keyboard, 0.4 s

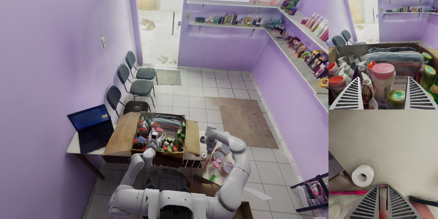R 446 1310 567, 17 98 -12, 58 0 82, 16. L -24 1086 647, 18 50 85, 98 0 -20, 103. Camera 1324, 2 77 64, 100 -2 0

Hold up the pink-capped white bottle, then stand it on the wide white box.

R> r1 x2 L> x1
